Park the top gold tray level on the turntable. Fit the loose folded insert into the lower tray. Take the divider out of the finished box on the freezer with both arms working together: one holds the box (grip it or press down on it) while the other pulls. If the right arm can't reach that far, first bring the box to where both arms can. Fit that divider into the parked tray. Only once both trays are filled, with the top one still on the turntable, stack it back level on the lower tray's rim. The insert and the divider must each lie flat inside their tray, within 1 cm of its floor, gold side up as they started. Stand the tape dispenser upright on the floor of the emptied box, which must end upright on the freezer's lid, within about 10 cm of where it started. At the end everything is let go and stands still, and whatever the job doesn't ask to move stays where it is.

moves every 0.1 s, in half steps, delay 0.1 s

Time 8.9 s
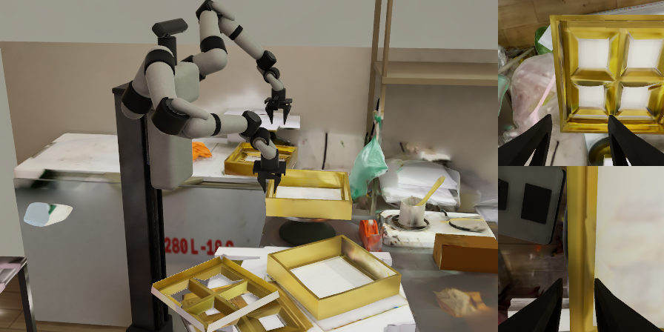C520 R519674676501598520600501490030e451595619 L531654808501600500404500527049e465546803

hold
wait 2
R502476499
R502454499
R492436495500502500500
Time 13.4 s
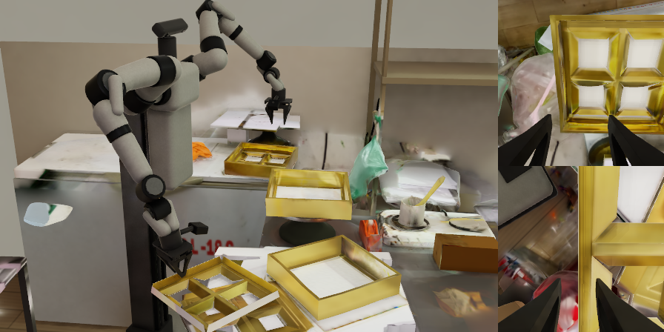C520 R456698590513598514566501425030e411576616 L531654808501600500404500527049e465546803

R496500501
R496500501
R496500501
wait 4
R498500501500500500470
R499500503500500500470
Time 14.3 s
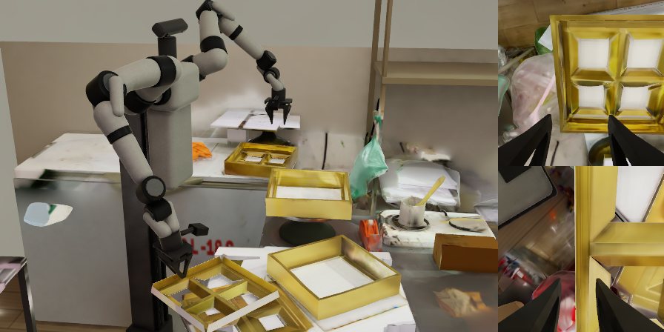C520 R456698590513598514566502425017e411577615 L531654808501600500404500527049e465546803

R500500500500500500484
hold
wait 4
R500478500
R500454500
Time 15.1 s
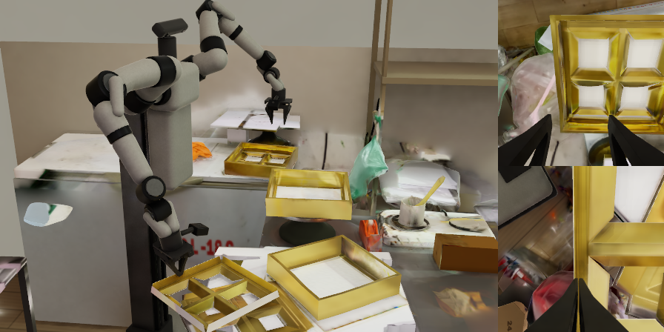C520 R457697591513598515567502426001e410575616 L531654808501600500404500527049e465546803

R503424497
R496408489
R509416495
R527426499497504499500
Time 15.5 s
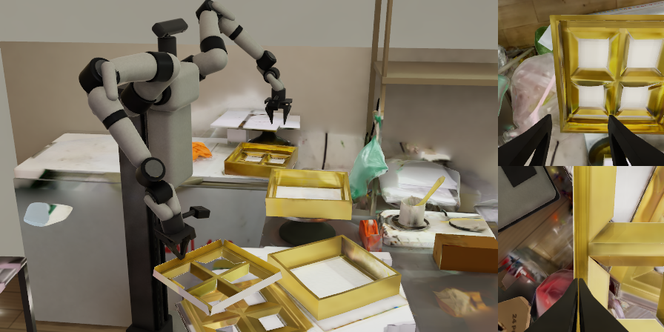C520 R458682591513598515568502426001e406568619 L531654808501600500404500527049e465546803

R550454509497506499500
R570474517499506498500
R594490523499508498500
R614500537502508499500
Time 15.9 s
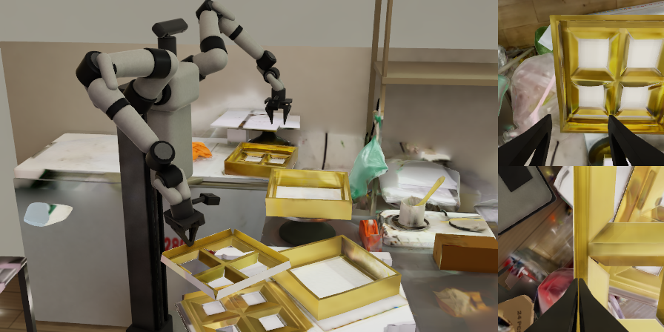C520 R468676593513598512563501422001e407567619 L531654808501600500404500527049e465546803

R629502544501508497500
R633502543501508497500
R636502540501508496500
R635504538499508496500
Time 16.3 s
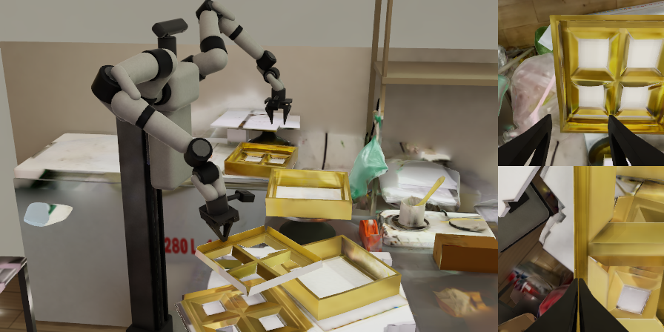C520 R493677601514598513558503419001e419576615 L531654808501600500404500527049e465546803

R631504537499510498500
R635504542501510497500
R635502544501510497500
R634504545499508498500
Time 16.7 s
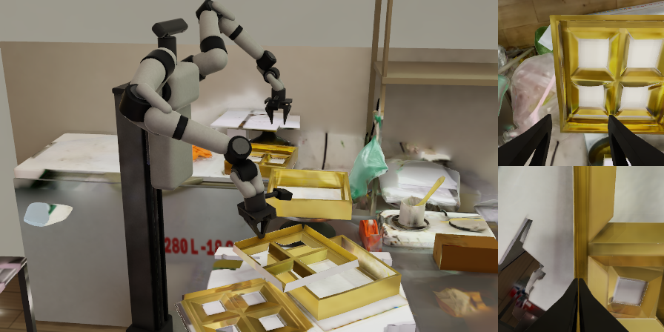C520 R518678607515598511551502414001e436587614 L531654808501600500404500527049e465546803

R620504543499506498500
R609500537499506498500
R581498528
R559498521500504500500
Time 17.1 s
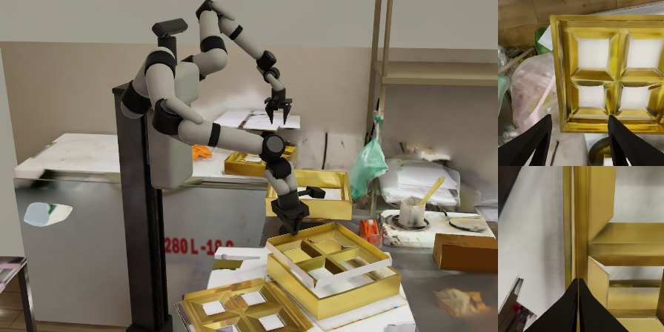C520 R539679614516598510548501412001e452595618 L531654808501600500404500527049e465546803

R529496511
R510496498
R501496497
R501496496
